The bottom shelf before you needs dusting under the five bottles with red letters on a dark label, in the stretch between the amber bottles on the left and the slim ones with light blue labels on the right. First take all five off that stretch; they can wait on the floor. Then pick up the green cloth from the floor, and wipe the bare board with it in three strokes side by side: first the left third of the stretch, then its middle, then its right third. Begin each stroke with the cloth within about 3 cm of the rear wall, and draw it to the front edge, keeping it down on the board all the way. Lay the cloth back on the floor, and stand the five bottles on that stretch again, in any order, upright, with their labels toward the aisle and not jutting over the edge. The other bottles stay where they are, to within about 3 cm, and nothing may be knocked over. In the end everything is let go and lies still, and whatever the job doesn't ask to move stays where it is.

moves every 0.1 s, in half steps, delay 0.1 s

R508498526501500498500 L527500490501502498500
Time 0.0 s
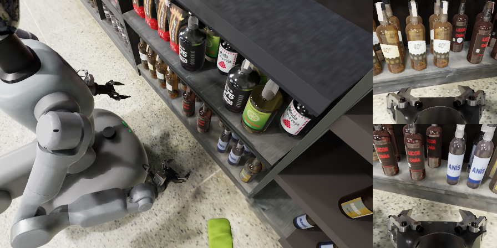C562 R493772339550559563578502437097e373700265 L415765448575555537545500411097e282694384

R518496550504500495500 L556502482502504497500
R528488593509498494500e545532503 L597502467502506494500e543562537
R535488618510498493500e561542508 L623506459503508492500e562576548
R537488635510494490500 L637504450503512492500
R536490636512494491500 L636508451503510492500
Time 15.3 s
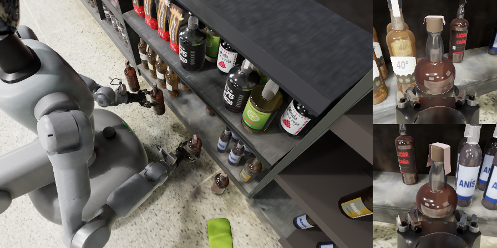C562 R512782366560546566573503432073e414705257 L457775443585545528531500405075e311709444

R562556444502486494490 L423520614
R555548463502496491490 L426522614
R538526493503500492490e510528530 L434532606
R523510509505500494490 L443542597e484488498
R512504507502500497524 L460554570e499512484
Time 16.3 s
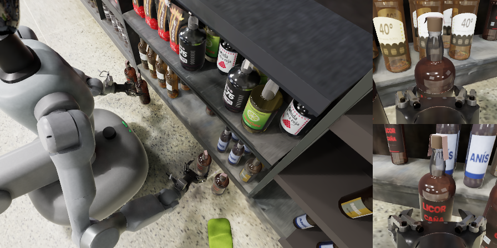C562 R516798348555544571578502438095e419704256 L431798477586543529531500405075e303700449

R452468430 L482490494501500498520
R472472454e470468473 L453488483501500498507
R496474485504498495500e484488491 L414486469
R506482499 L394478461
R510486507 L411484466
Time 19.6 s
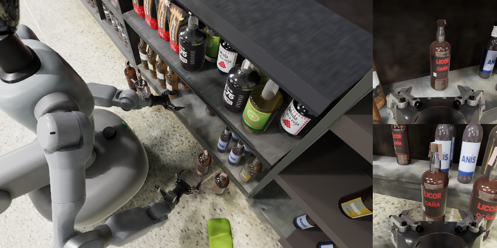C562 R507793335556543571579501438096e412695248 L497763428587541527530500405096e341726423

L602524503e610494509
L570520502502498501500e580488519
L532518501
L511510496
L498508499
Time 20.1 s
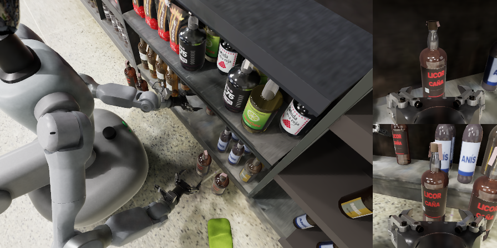C562 R507793335556543571579501438096e412695248 L517765429587541529531501405096e363726424

L498504499
L498504499
L498504499
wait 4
L524506508500502500500
L549512518500504500500
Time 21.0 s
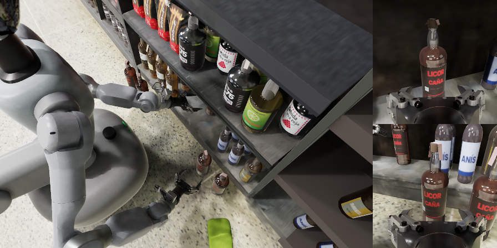C562 R507793335556543571579501438096e412695248 L518766429586542528531500405096e364725424

L576514529
L589518534500502503500e597466524
L585518530e595460526
L575514530
L543516512502500501460
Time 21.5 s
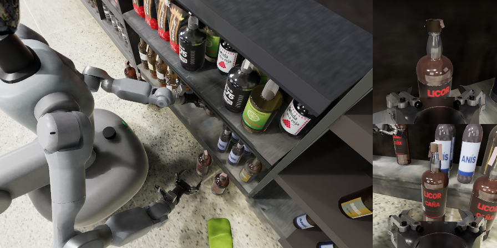C562 R507793335556543571579501438096e412695248 L537769435587542526529500404096e382719428

L520510507500500500460
L504508501499500502460e509490514
L501502498499500502460e506492515
L500502497500502500460
L500502497500502500460
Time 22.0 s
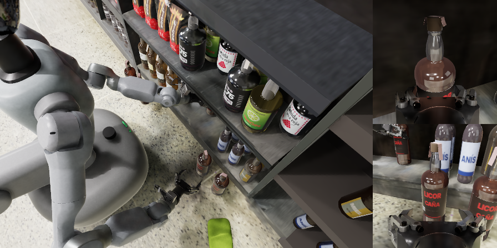C562 R507793335556543571579501438096e411695248 L541770437587542526529500404074e388716429

hold
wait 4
R505500484496506502500 L498492499
R509502467494514505500 L498482499
R517504440491524508500 L480474490
R526504422489532512500 L463468480500502497490
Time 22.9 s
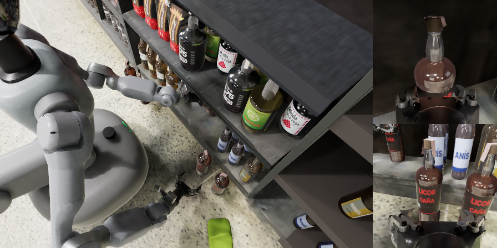C562 R509794330559547566574500433096e410694247 L539770436586544525528501404074e385716431

R529508407488538513500 L427466461501506496490e425516541
R533510405489538514500 L400466443500508493490e399516545
R538518399491540516500 L385464430500510493490
R544524393491540516500e483514513 L384464424498512493490
R550532392491538516500e494524518 L382460428499512492490
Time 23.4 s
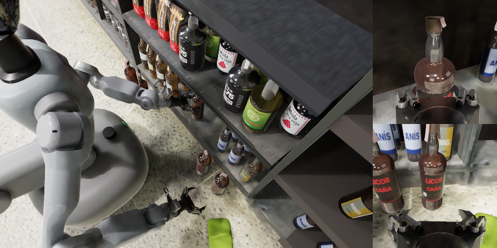C562 R517799305569561538547501412096e406692246 L514770426587545521523501403074e364720438

R558538388494536515500 L382460435500510493490
R559546390494534515500 L381470459499510492490
R560552388494532515500 L380478481499510492490e378474527
R558548398496528515500 L395498541502508491490e388460537
R557544400498528513500 L416508577500506490490
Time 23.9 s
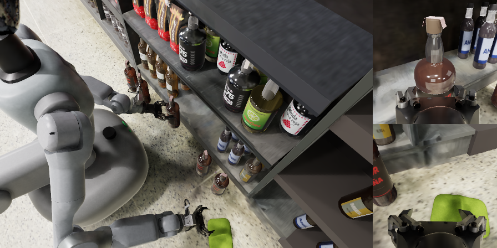C562 R530811279567573514519501402096e410699251 L480773416588546511513501401074e334717445

R540532425497520508500e535528526 L429516609503504490490
R528520449498514506500e525520521 L433524614503504492490
R511512476499506504500 L439540599502504494490
R504504491 L451548590502502494490e470478507
L471552566e487502490
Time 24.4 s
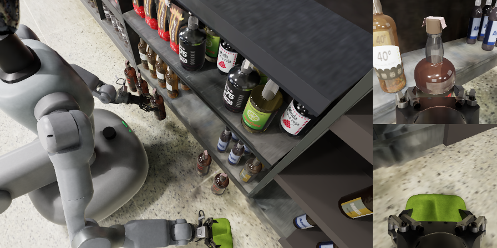C562 R537817266564577504506501400096e417704255 L459786438589545506507500400074e318705455

L484552553502498494490
L504530528502498494490
L515512514502500494490
L518496506502500494523
L510496507501500496523
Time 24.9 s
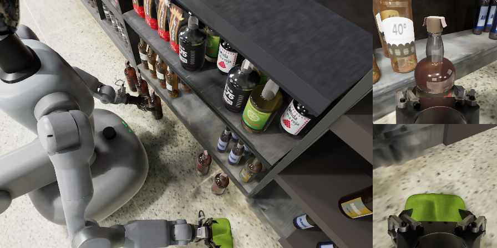C562 R537817265564577504506500400096e417704255 L454798445590544506507500400075e317706453

L479490505501500498521
L452486502501498498507
L412480497
L393474490
L408478494
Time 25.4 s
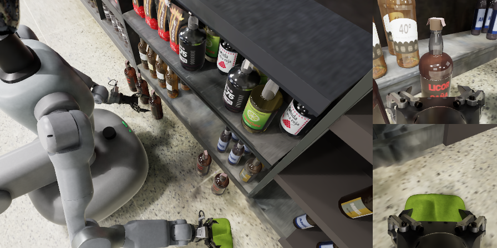C562 R537817265564577504506500400096e417704255 L442796445590543507507500400096e310701454

L440480493e458466499
L478484496e478486493
L496490502
L508490503
L506492502
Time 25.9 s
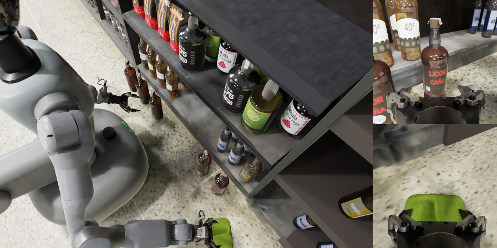C562 R537817265564577504506500400096e417704255 L430794444590543507507500400096e302695455

L506492502
L506492502
L503494502
L500496503
L502498501
hold
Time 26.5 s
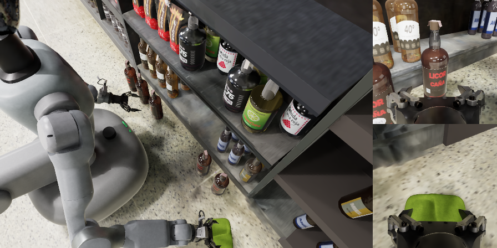C562 R537817265564577504506500400096e418704255 L431793444590542507507500400096e302695455

hold
hold
R514506501500502500461
R530514500500502500461
R530526500500502500470
R516538495500502500489
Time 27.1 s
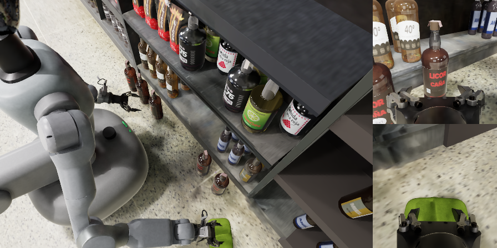C562 R542818266564577504505501400064e421706257 L431793445590542507507500400096e302694455

R502542497
R494540498
R493526500500500503460
R493512500500500503460
R496504499500500500460
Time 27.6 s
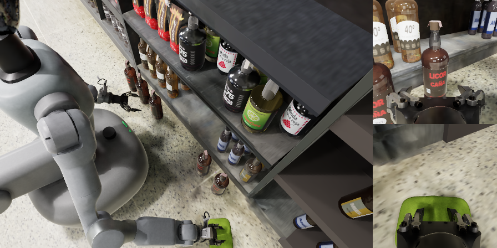C562 R543825265564577504505501400046e425709262 L431793445590542507507500400096e302695455

R497502500500500500460
R497502500500500500460
R494504501499500502460
R494502501
R497502500
